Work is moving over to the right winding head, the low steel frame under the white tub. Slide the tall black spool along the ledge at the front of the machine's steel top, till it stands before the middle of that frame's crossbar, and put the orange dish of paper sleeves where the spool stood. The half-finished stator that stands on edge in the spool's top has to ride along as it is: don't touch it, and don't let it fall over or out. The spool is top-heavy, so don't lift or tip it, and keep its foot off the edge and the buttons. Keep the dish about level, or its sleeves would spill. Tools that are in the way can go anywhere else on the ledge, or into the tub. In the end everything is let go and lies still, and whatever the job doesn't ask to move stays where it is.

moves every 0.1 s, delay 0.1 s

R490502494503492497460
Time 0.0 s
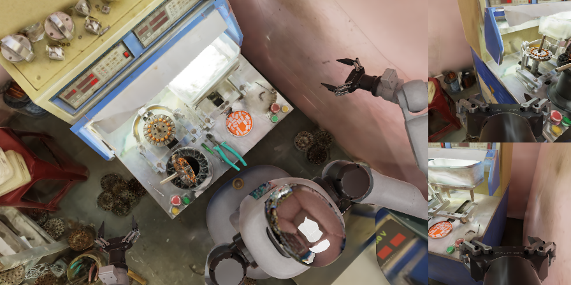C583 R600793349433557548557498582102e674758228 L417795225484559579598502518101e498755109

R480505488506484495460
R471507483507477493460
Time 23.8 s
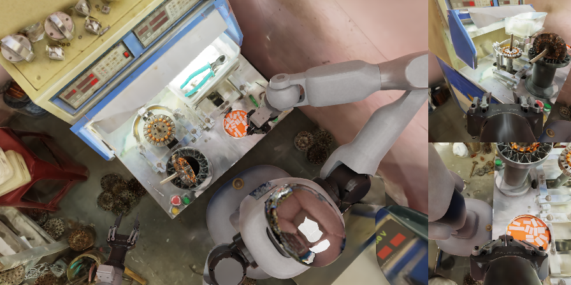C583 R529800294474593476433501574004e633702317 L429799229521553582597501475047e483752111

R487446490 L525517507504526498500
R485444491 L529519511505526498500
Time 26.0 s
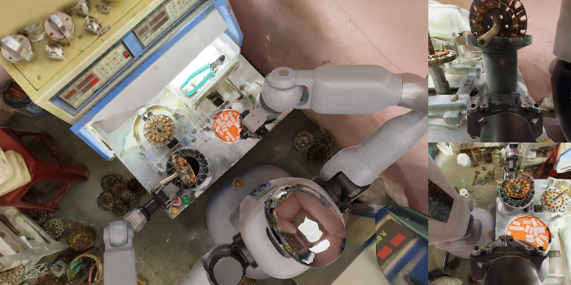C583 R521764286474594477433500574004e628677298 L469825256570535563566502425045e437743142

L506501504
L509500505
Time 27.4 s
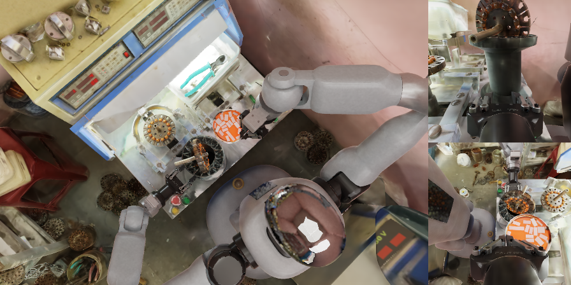C583 R521764286474594477433500574004e628677298 L483825270569536563567502425045e429742153

L515499509
L515499509
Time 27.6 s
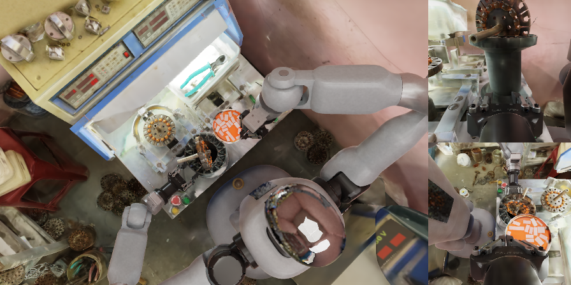C583 R521764286474594477433500574004e628677298 L485825272569536563567502425045e428742156

L515499510
L515499510
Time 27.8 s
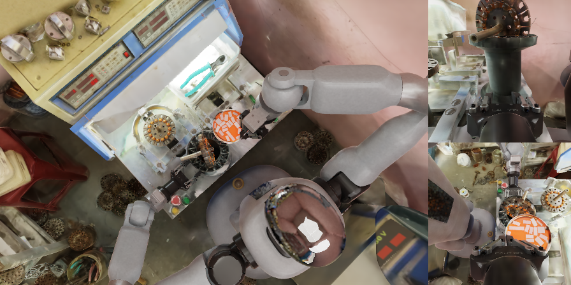C583 R521764286474594477433500574004e628677298 L487825273569536563567502425045e427742157

L515498510
L514498510
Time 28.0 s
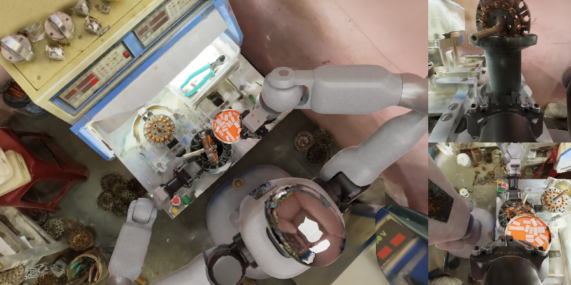C583 R521764286474594477433500574004e628677298 L490826276569536562566502425045e426742161

L514498510
L514498510
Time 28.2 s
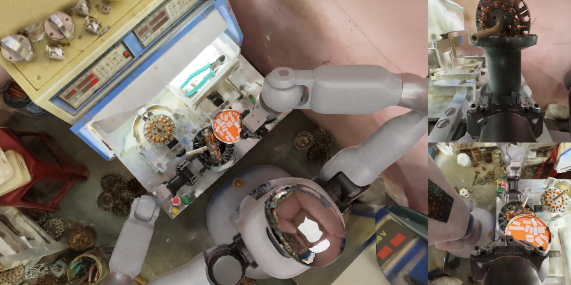C583 R521764286474594477433500574004e628677298 L492825278569536562566502425045e425742163

L514498510
L514498510
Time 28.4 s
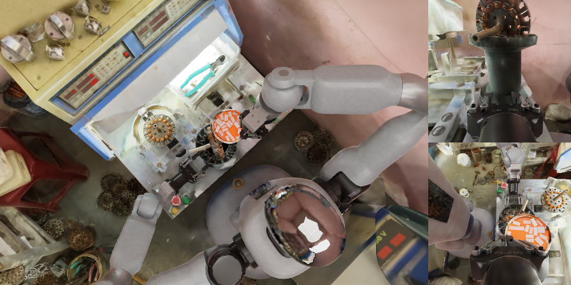C583 R521764286474594477433500574004e628677298 L495825280569536562566502425045e424742166

L515498510
L515498510
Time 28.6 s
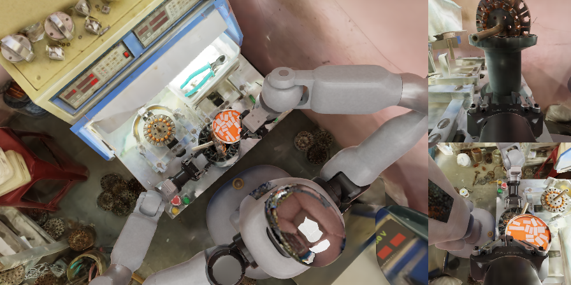C583 R521764286474594477433500574004e628677298 L498825282569536563566502425045e423742169

L514498510
L514498510
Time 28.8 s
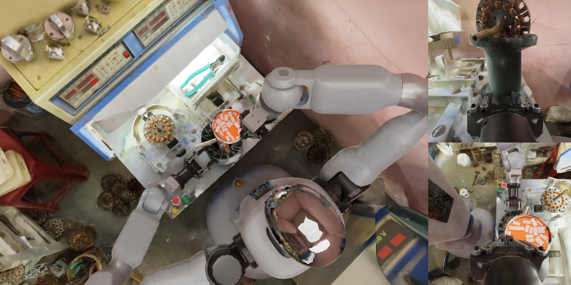C583 R521764286474594477433500574004e628677298 L500825284569536562566502425045e422743173

L514498511
L514498511
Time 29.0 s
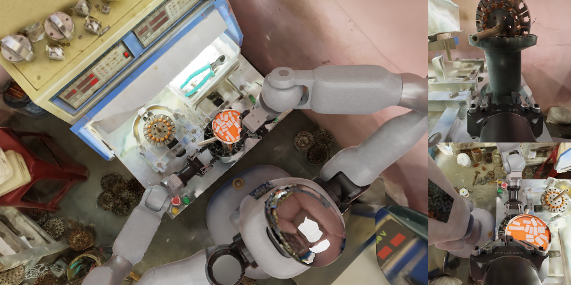C583 R521764286474594477433500574004e628677298 L502825286569536562566502425045e421743175

L514498510
L513498510
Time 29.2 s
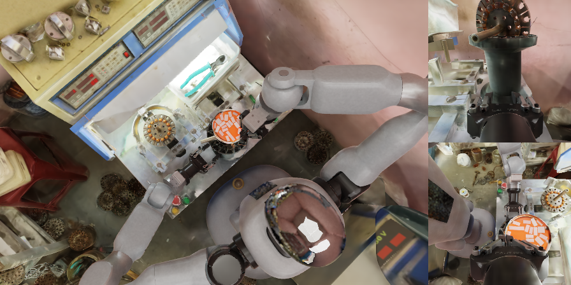C583 R521764286474594477433500574004e628677298 L505825289569536562566502425045e420743179

L514498510
L514498510
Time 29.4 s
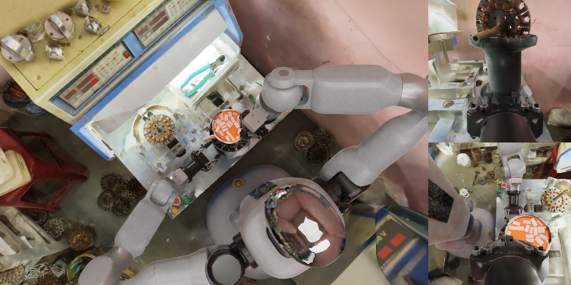C583 R521764286474594477433500574004e628677298 L507825291569536562566502425045e420744182

L514499510
L514499510
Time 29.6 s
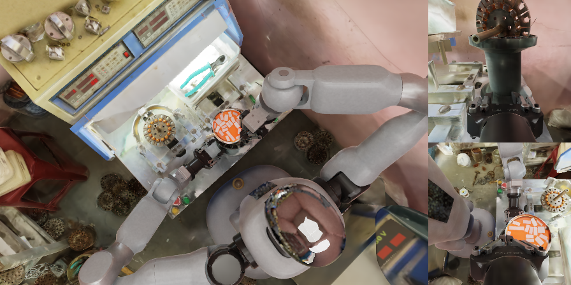C583 R521764286474594477433500574004e628677298 L510825293569536562566502425045e419744186

L513498510
L513498510
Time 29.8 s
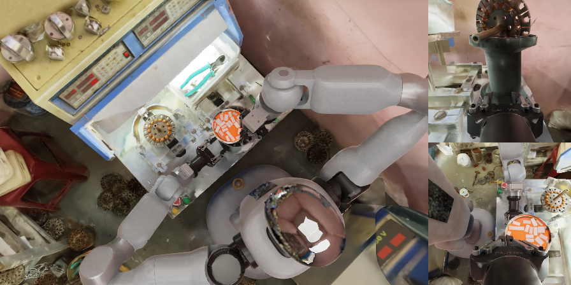C583 R521764286474594477433500574004e628677298 L512825295569536562566502425045e419745188

L513498511
L514499510
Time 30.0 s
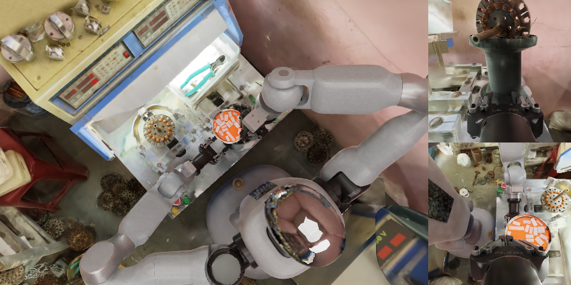C583 R521764286474594477433500574004e628677298 L514825297569536562566502425045e419745192

L513499510
L511499509
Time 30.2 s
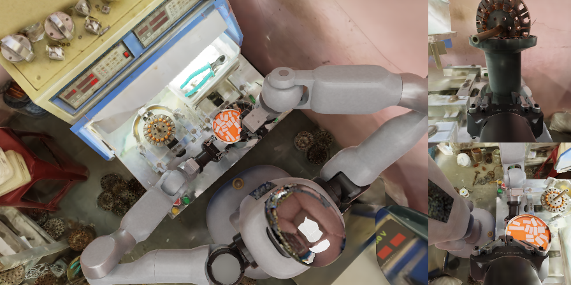C583 R521764286474594477433500574004e628677298 L517825299570536562566502425045e419746195

L509499508
L505499504e500496511
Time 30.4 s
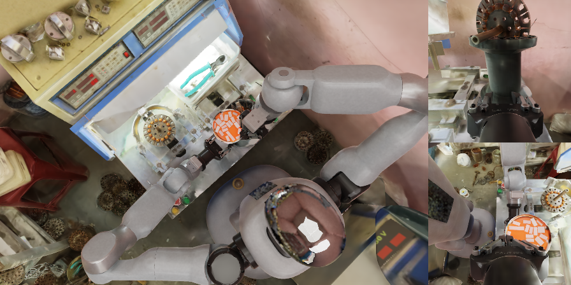C583 R521764286474594477433500574004e628677298 L519825301570536562566502425045e419746198

L502499502e500495506
hold
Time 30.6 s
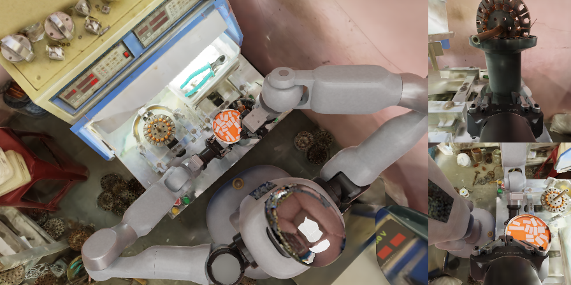C583 R521764286474594477433500574004e628677298 L520825301570536562566502425045e419746200

hold
hold
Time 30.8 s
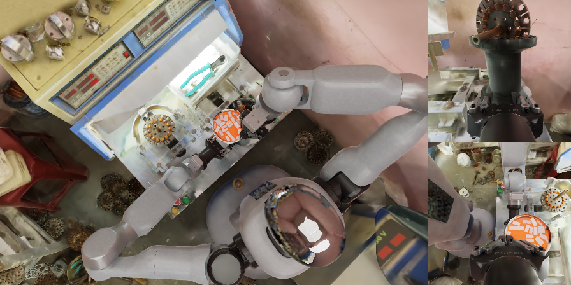C583 R521764286474594477433500574004e628677298 L520825301570536562566502425045e419746200

L499499502
L498499504
L498499506
L497499507
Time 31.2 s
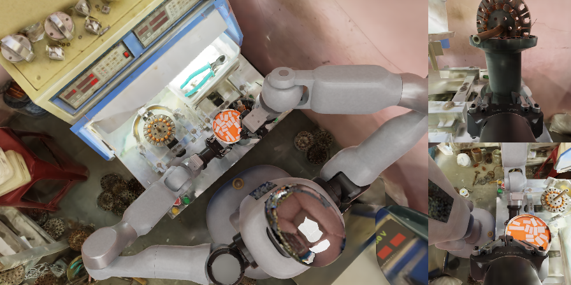C583 R521764286474594477433500574004e628677298 L520825302570536562566501425045e419746201

L496499508
L496499508
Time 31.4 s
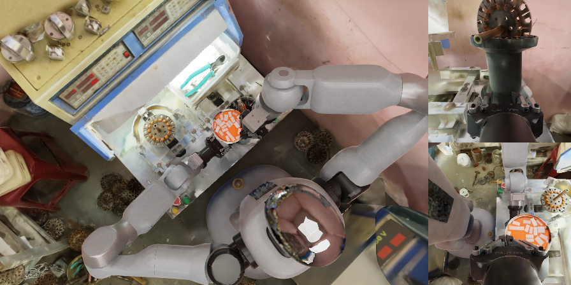C583 R521764286474594477433500574004e628677298 L520825303570536562566501425045e419746201

L497498506
L497498503
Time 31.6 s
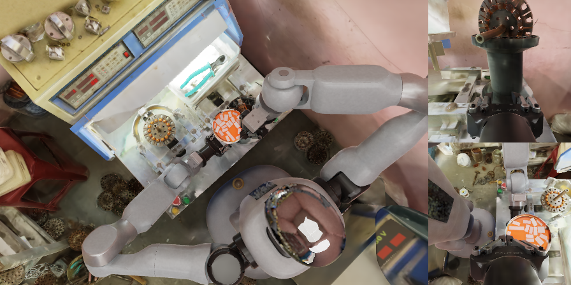C583 R521764286474594477433500574004e628677298 L519825304570536562566501425045e419746202

L498498502
L498499502
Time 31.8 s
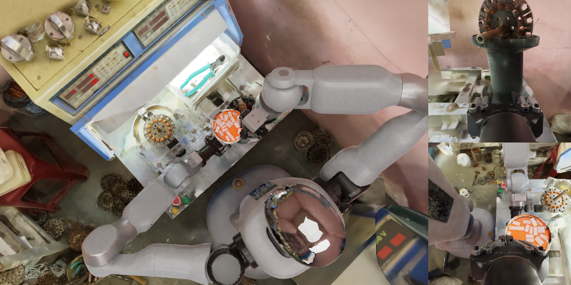C583 R521764286474594477433500574004e628677298 L519825304570536562566501425045e419746202

L498499502
L498499502
L498499502
L499499501
hold
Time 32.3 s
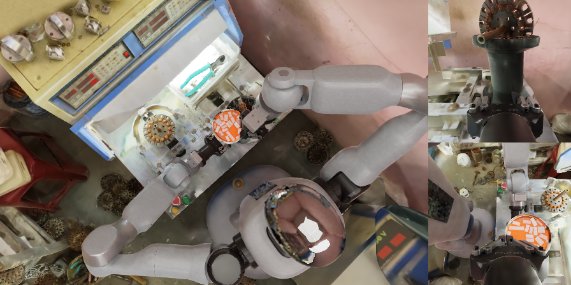C583 R521764286474594477433500574004e628677298 L519825304570536562566501425045e419746202

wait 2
L489496489
L478492478
